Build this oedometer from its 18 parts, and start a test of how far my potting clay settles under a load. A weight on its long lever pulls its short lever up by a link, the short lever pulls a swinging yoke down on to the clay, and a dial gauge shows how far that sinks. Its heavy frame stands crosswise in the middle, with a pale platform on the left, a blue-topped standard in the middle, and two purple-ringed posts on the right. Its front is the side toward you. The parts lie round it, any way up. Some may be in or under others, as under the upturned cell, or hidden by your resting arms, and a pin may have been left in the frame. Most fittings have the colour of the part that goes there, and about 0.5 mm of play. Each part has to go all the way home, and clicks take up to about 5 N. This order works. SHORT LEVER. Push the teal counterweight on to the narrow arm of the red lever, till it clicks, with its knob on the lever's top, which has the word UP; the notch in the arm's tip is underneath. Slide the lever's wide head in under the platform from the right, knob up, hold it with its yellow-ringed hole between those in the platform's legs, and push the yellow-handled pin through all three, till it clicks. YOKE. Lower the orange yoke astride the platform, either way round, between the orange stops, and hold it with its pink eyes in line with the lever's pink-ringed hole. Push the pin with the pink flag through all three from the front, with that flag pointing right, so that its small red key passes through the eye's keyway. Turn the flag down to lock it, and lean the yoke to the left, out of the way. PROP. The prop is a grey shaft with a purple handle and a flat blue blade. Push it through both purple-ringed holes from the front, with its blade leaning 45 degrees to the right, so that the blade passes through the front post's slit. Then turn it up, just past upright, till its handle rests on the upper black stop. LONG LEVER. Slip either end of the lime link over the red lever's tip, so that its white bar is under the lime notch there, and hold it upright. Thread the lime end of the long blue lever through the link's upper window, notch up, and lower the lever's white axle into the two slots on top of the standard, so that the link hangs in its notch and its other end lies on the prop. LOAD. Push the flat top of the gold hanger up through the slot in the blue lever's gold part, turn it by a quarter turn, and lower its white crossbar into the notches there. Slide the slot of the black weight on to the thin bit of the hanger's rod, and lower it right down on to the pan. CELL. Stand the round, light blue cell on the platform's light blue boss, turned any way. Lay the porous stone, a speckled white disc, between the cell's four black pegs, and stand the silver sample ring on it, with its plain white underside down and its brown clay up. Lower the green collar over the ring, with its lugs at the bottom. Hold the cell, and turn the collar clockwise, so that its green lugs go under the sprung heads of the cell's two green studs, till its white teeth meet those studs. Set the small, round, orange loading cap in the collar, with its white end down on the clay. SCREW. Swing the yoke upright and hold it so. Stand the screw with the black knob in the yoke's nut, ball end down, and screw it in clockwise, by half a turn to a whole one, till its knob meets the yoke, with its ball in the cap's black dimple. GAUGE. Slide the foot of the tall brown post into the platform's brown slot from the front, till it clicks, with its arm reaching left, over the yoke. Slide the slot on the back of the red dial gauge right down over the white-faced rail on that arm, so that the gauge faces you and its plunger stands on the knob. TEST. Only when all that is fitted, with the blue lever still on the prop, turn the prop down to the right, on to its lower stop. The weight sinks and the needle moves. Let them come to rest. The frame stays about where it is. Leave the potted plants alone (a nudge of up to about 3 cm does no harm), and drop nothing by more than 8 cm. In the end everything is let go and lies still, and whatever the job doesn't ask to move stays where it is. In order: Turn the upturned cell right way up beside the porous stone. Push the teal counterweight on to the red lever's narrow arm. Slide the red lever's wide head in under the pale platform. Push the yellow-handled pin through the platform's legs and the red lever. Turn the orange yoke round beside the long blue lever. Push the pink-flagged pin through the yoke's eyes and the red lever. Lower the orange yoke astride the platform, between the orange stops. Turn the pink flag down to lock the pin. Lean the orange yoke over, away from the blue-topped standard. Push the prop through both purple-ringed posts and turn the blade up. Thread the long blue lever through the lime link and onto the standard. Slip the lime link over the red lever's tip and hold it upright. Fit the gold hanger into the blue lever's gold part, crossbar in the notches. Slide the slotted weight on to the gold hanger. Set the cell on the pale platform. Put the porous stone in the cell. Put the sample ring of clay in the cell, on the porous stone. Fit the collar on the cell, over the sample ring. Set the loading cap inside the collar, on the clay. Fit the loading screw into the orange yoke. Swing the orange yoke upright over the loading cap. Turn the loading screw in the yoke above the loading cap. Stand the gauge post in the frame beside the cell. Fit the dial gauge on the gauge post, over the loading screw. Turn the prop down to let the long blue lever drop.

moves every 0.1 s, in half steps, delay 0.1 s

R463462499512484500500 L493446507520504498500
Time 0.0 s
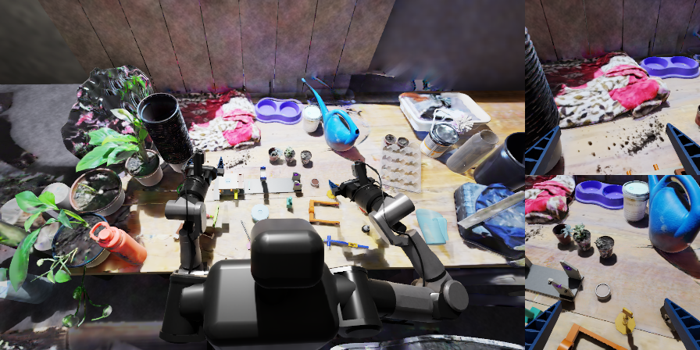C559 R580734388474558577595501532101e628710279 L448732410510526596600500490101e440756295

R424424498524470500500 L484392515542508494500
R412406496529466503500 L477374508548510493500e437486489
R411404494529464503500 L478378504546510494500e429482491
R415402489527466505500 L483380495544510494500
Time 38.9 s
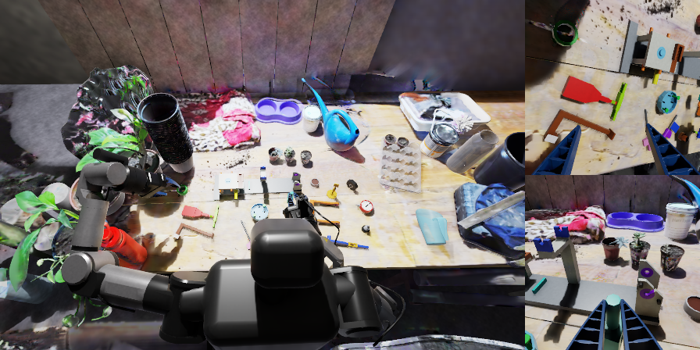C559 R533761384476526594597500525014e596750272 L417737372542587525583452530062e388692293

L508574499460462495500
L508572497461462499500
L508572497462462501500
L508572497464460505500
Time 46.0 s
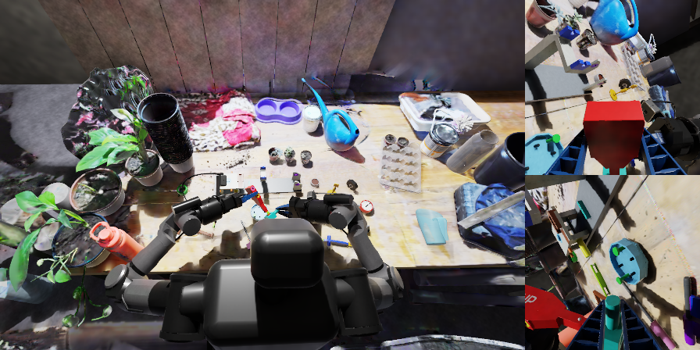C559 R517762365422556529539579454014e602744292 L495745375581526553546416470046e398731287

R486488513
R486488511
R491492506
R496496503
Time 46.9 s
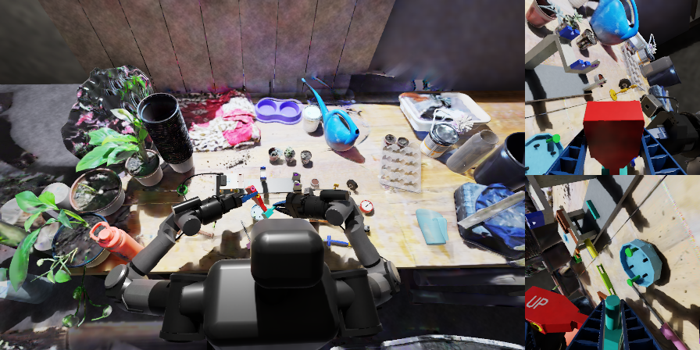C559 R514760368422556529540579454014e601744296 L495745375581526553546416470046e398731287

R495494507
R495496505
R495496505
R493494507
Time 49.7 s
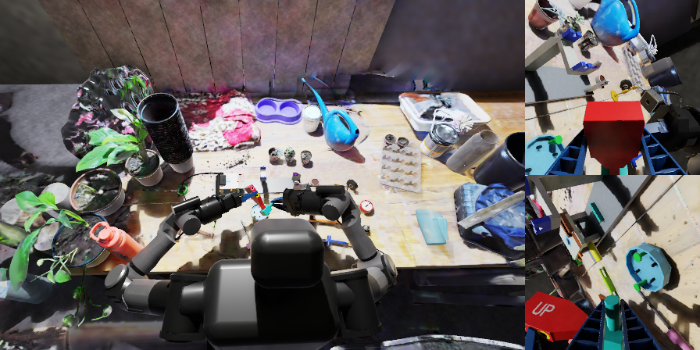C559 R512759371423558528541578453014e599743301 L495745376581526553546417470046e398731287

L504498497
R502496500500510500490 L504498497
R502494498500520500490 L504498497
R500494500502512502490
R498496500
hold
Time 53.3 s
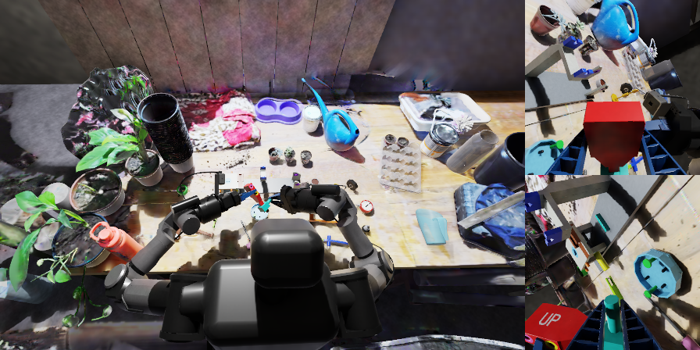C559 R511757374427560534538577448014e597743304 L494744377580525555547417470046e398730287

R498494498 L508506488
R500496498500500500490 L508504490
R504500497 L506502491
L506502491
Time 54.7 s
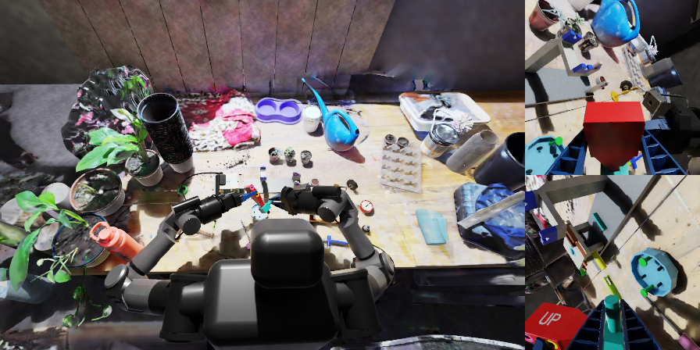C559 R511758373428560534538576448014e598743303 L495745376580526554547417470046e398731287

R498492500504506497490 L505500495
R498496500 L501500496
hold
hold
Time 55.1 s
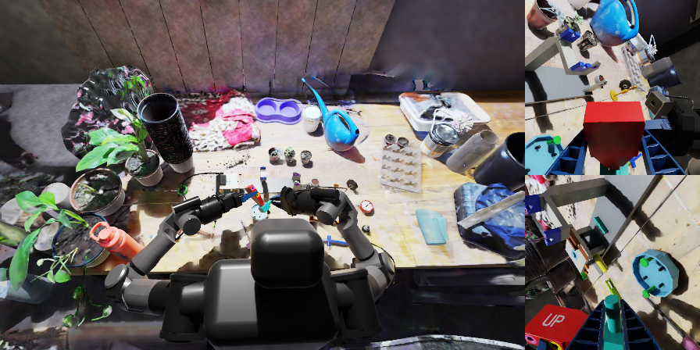C559 R511757373430561537538576447014e598743303 L495745376581526553546416470046e398731287

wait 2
R498498502
R496496503
R497496505
R495494505
R495494505
R493492507
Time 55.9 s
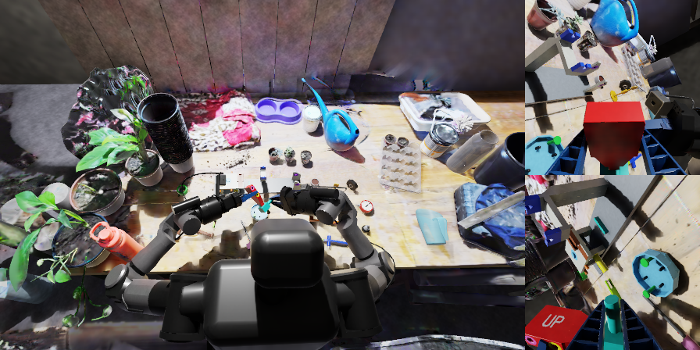C559 R511757373430561537538576447014e598743304 L495745376581526553546417470046e398731287

R490490510 L502502498
R490488512 L503502495
R488484512 L505502495
R488484510 L505502493
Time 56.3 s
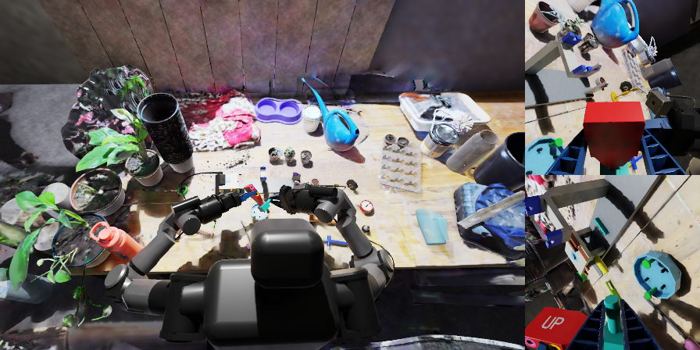C559 R510757374431562537539575447014e597742305 L494745377580525554547417470046e398731287

R486482511 L506504491
R487482508 L506504491
R489484506 L508504488
R489484506 L508506488
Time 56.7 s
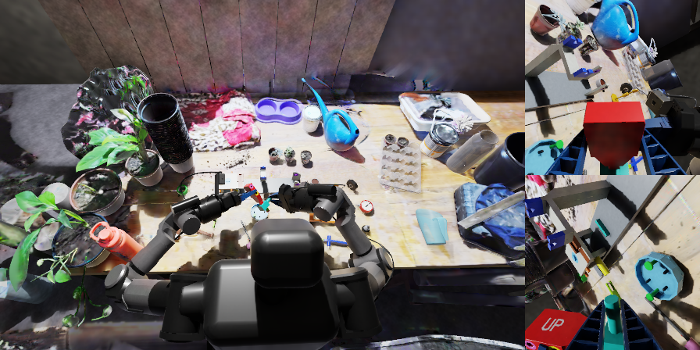C559 R510756375431563537539575446014e596742306 L494744377580525555547417470046e398731287

R489484506 L508506488
R489484506 L508504488
R489484504 L510504488
R491484504 L510506488
R491484504 L510506488
R492488501 L510506486
R496492501503500504490 L510506486
R498494498 L510504488
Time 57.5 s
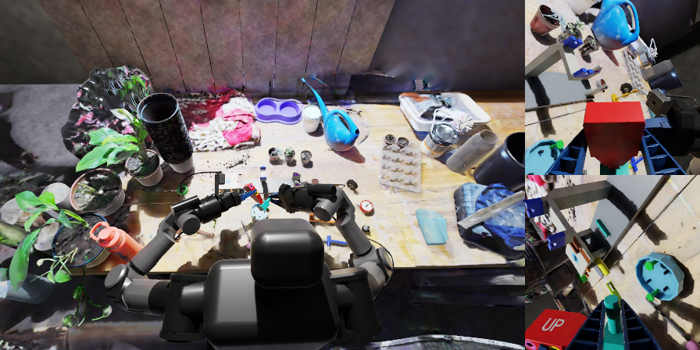C559 R510756375431562537539575446014e596742306 L494744377580525555547417470046e398731287

R501496496 L508504488
R503500495502500500490 L508504488
R504502497 L506502491
L505502493
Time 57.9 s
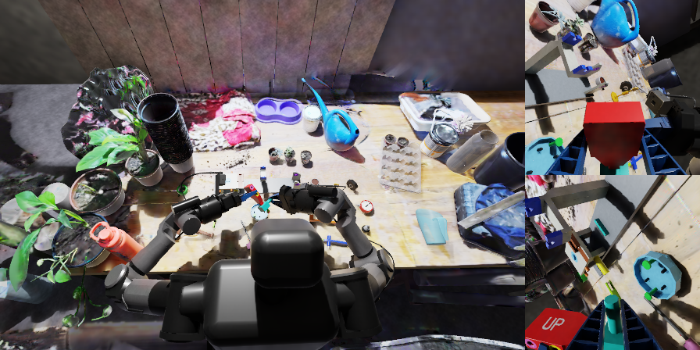C559 R511757374431562537539575446015e597742305 L495745376580526554547417470046e398731287

L505502493
L505500495
L505500495
L505500495
L505500495
L503500495
L503500495
R502496500502504498490 L505500495
R502496498503506495490 L503500495
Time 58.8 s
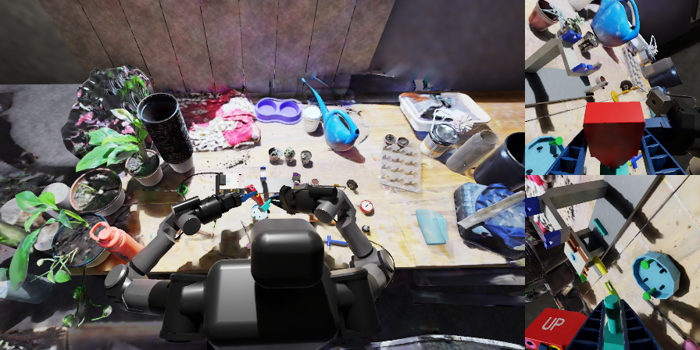C559 R511757374431562537539575446015e597742305 L495745376580526554547417470046e398731287

R502496498 L503500495
hold
hold
hold
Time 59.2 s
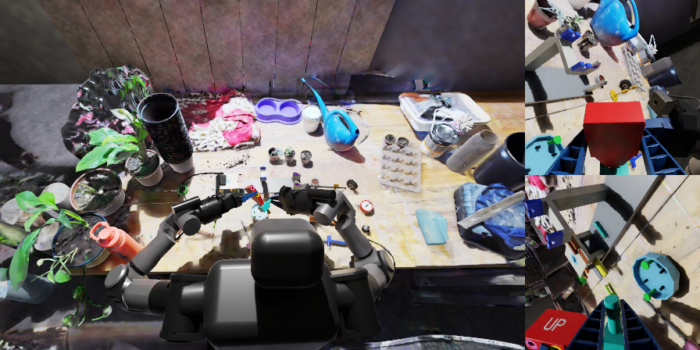C559 R511756374433563540539575446015e597743305 L495745376581526553546416470046e398731287

R500500502
hold
R499498504
R499498504
R497496505
R497496505
R495494507
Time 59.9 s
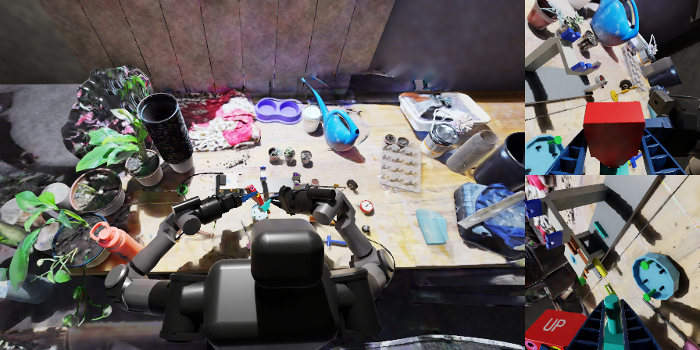C559 R511756374433563539539575446015e597742305 L495745376581526553546417470046e398731287

R495492507
R494490509 L502500498
R492488510 L503500495
R490488512 L503500495
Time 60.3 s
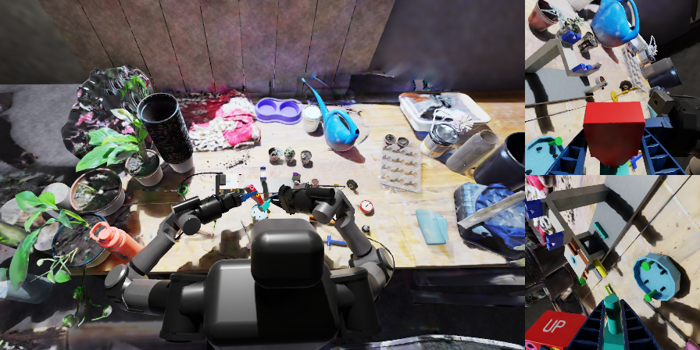C559 R510756375434564539540574446015e596742306 L495745376580526554547417470046e398731287

R488486512 L505502493
R490486510 L507502493
R491486508 L506502491
R493488505 L506504491
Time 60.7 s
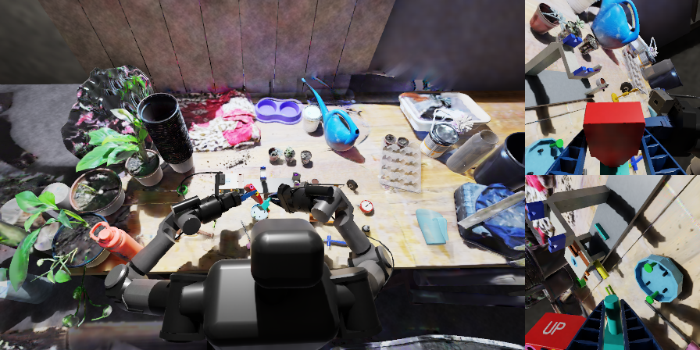C559 R510756376434565539540574446015e596742308 L494744377580525554547417470046e398731287

R493488505 L508504490
R493488505 L508504488
R493488505 L506504489
R493488505 L508504490
R493488505 L508504490
R496492503 L506504491
R498496500 L506504491
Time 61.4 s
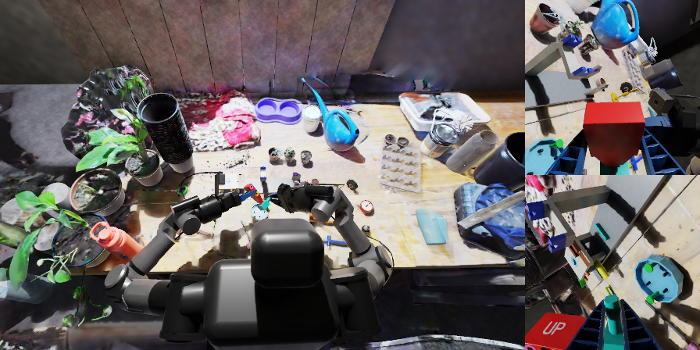C559 R510756376434565539540574446015e596742308 L494744377580525554547417470046e398731287

R500498498 L508504490
R504500497500500500490 L506502491
R506502497 L507500493
R506502497 L505500493
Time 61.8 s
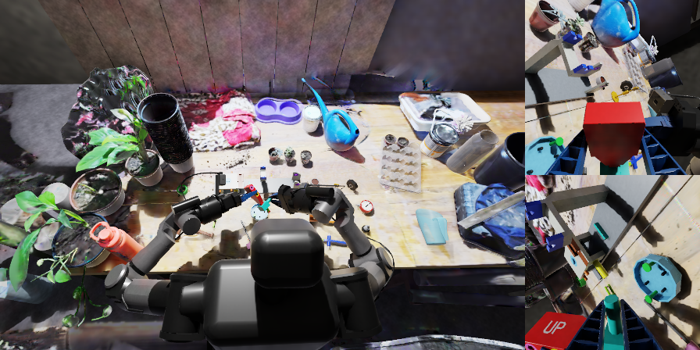C559 R510757375434564539540574446015e596742307 L495745376580526554547417470046e398731287

R504502499 L503500495
L503498495
L504498497
L504498497
L504498497
L504498497
L504498497
L504498497
R502498500502502498490 L504498497
R502496498501506496490 L504498497
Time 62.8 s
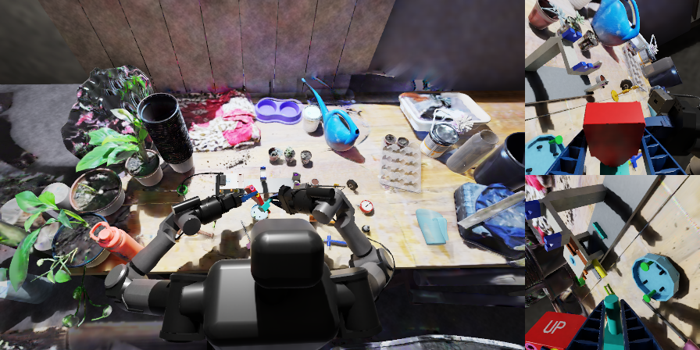C559 R511757374434564539540574446015e597742306 L495745376581526553547417470046e398731287

L502498498
hold
hold
hold
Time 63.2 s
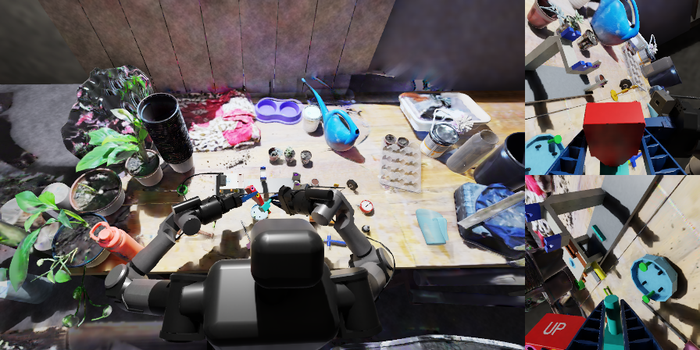C559 R511757374436565540540573445015e597742306 L495745376581526553546416470046e398731287

hold
R498496502
R496496503
R497494505
R497496505
R495494505
R493494507
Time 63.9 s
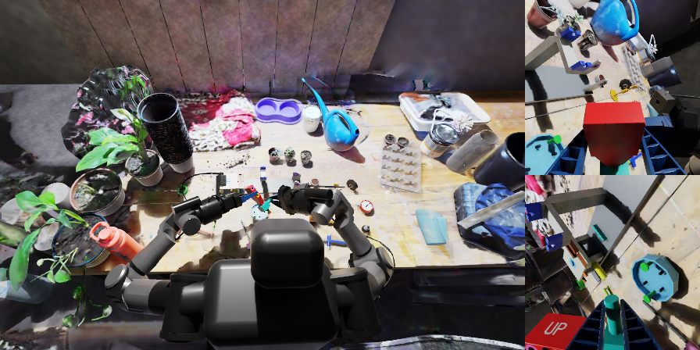C559 R511756374436566540540573445015e596742307 L495745376581526553546416470046e398731287

R494492509
R492488510
R490486510 L503500495
R492488510 L503502495
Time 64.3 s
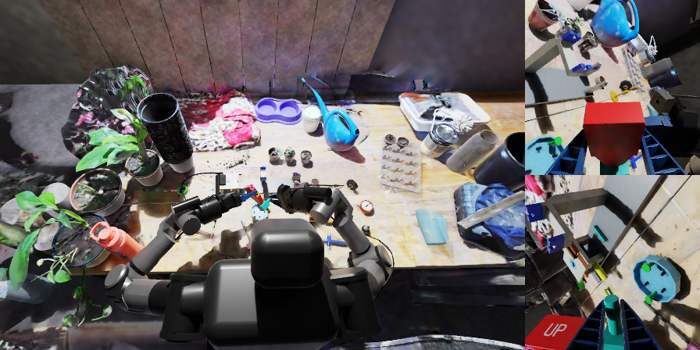C559 R510756375437566540541572444015e596741308 L495745376580526554546417470046e398731287

R491490508 L505502493
R493490505 L505502493
R493490505 L505502493
R493490505 L505502493
R493490505 L505502493
R494490503 L505502493
R494490503 L505502493
R496488503502498500490 L505502493
R500486502497498496490 L505502493
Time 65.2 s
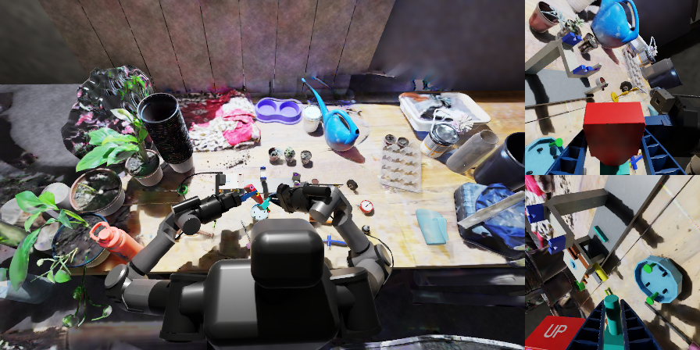C559 R510756376437567540541572444015e595741309 L495745376580525554547417470046e398731287

R500484502 L505502493
R499486504502500498490 L503504493
R495486507 L503506495
R493484507 L501506496
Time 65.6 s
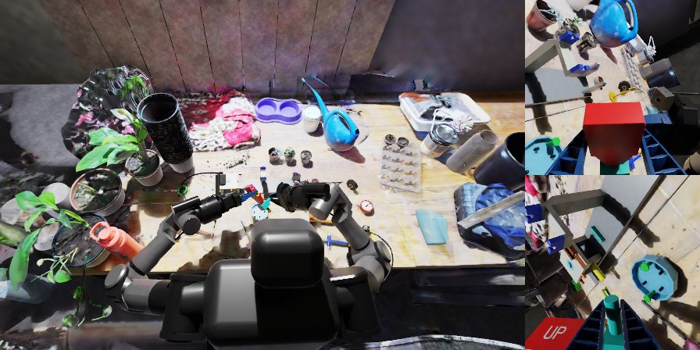C559 R511755375439570538543569443015e595739312 L495744376581525554546416470046e398731287

R491484508 L501506496
R489484508 L503506495
R491484508 L503508493
R491486506 L503508493
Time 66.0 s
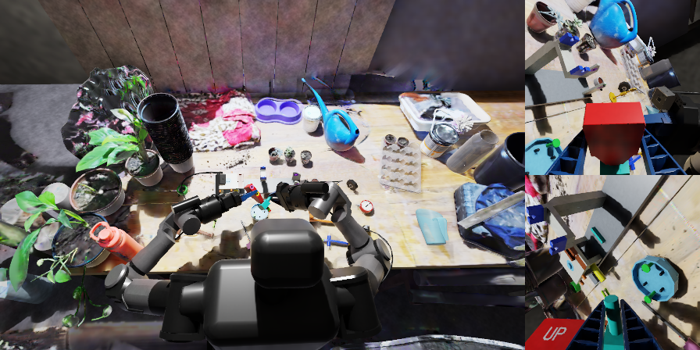C559 R510755376440570538544569442015e594739313 L495744376580525554546416470046e398731287

R491486506 L503508493
R491486506 L503508493
R491486506 L503508493
R493486505 L503508493
R493486505 L503508493
R491486506 L503508493
R494486503503506504490 L503508493
R496486503502512502490 L503508493
R498490500504512499490 L501508496
R498490502504510501490 L499508496
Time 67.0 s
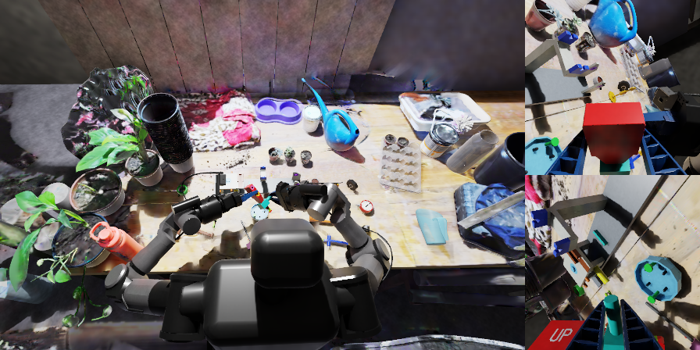C559 R510754376442570541541569440015e594739313 L495744376581525553546416470046e398731287

R496490503502506502490 L499508496
R493488505 L499508496
R491486508 L499508496
R491486508 L499508496
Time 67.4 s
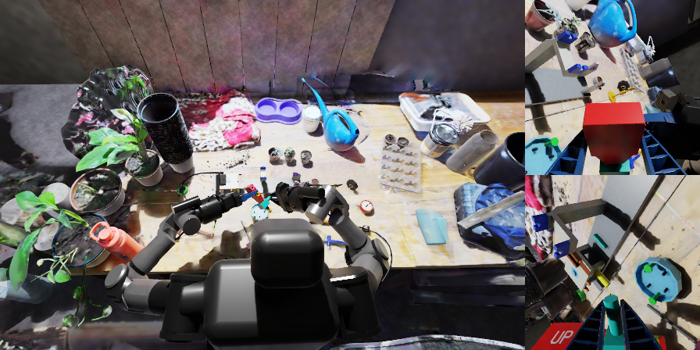C559 R510754376444571543539569439015e593739313 L495744376581525553546416470046e398731287

R491486508 L499508496
R493486505 L499508496
R493486505 L499508496
R493486505 L499508496
R493486505 L501508496
R493486505 L501508496
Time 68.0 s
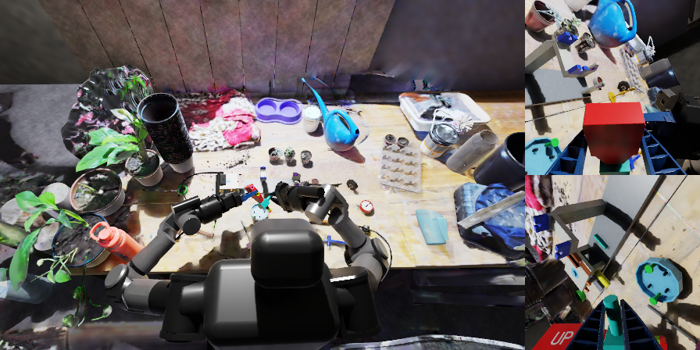C559 R510754376444571543539568439015e593739314 L495744376581525554546416470046e398731287

R493486505 L499508496
R493488505 L499510496
R494490503508492501490 L501510496
R496492501513486495490 L499510496
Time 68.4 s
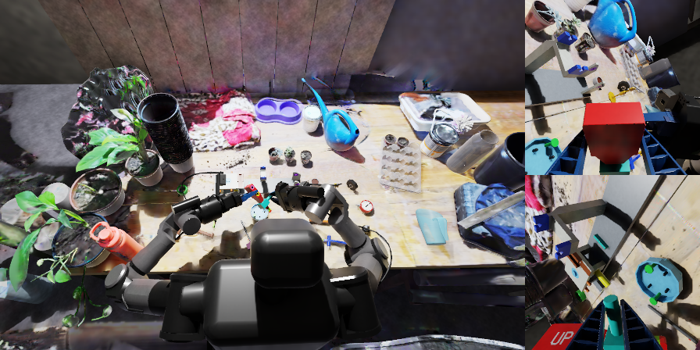C559 R510753376444571543540569440015e593739314 L495744376581525554546416470046e398731287

R500496500515486493490 L499510496
R500498498515484493490 L499508496
R500498498509490496490 L499508496
L500508498
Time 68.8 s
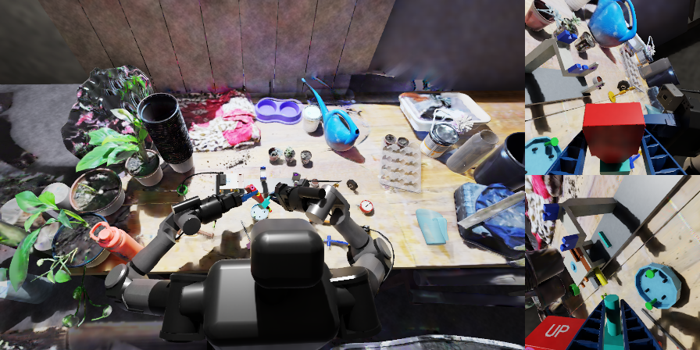C559 R510753376443569544549572450014e595738313 L496744376581525553546416470046e398731287

R498496500 L498508498
R498496500 L498506498
R498496500 L498506498
R498496500 L498506498
R498496500 L498506498
R498496500 L498506498
R498496500 L498506498500500500514
R498496500 L498506498500500500513
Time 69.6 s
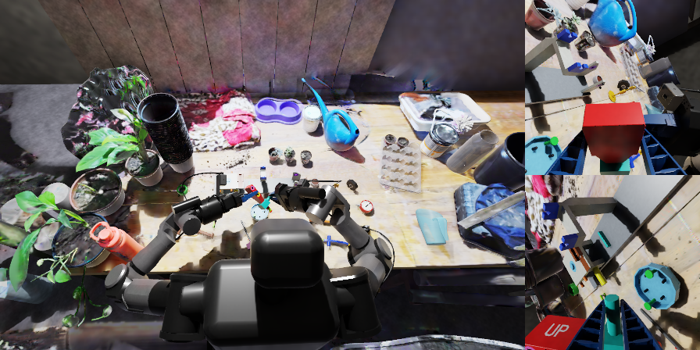C559 R510754376443570544550572451014e595738313 L496744375581525553545416470046e398731287

R498494500 L498506500498500500510
L495504505
L495502505
L495502505
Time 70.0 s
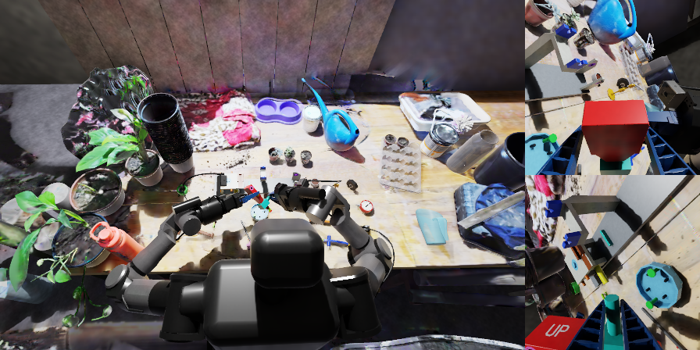C559 R510753376442569544549572452014e595738313 L496745375582525552545416470057e398731287

L487500498
L482496491
L481494487
L484494489
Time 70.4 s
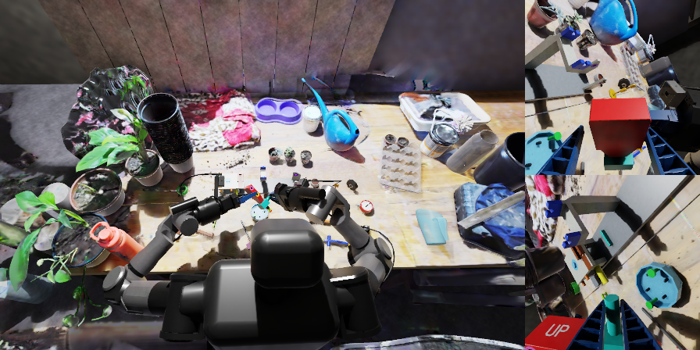C559 R510753376442569544550572452014e595738313 L493744374581525553545416470057e397730285

L486496490
L488496490
L488496490
L488496492
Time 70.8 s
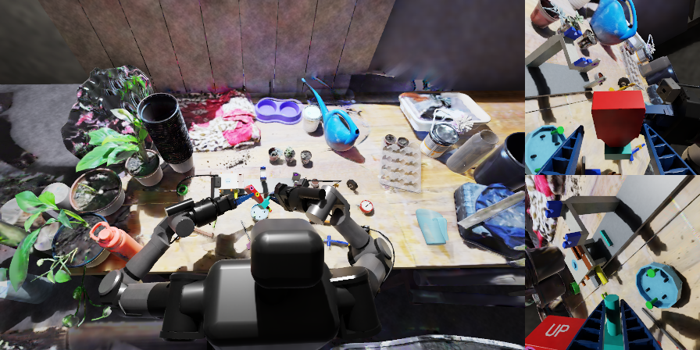C559 R510753376442569544550572452014e595738313 L491743372581525553545416470057e396729282

L488496492
L495498495
hold
hold
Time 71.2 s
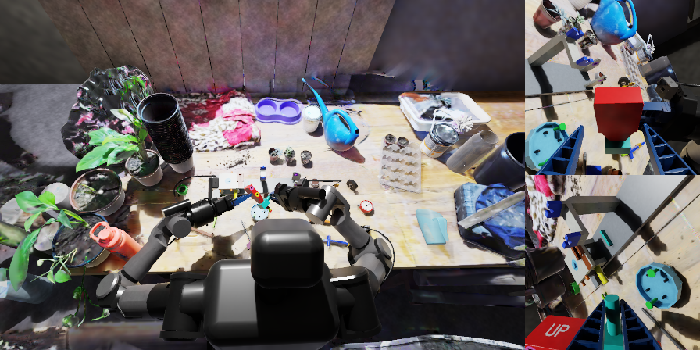C559 R510753376442569544550572452014e595738313 L489743371581525553546416470057e395728280

hold
L507494505508490497500
L512490512513478492500
L518496507509484492500
L519500505504496497500
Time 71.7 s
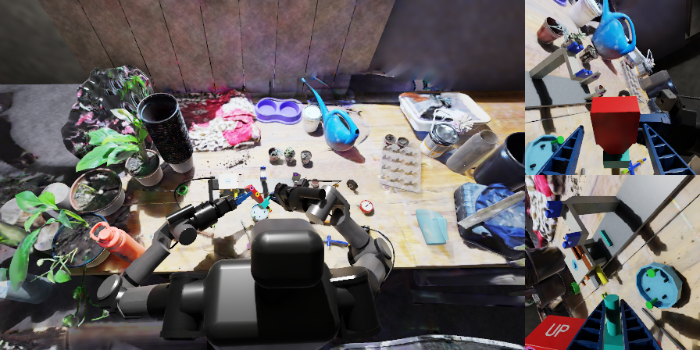C559 R510753376442569544550572452014e595738313 L490742373576520562546416470057e396730279

L514500510502498498500
L512500510
L508502509
L508500509
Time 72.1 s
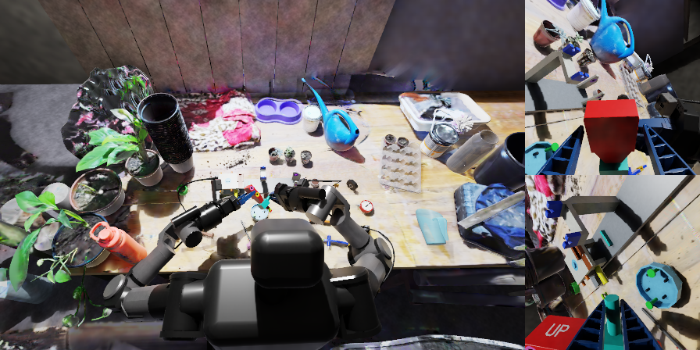C559 R510753376442569544550572452014e595738313 L493742375575518563545416470057e399733279

L510502510
L509502506
L505502503500498500460
L500500502500498500460
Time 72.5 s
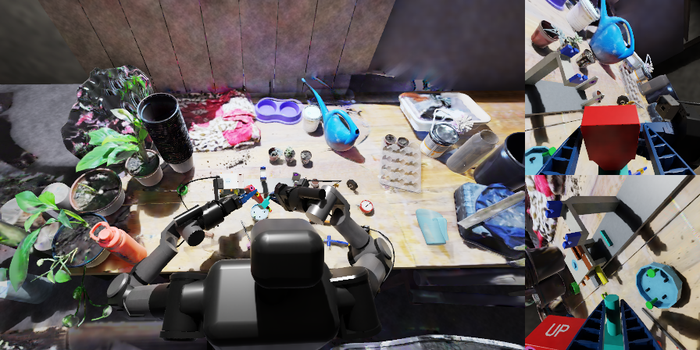C559 R510753376442569544550572452014e595738313 L494742376575518563546416470051e400735281

L502498500500500498460
L502498500500500498460
L500498500500500498460
hold
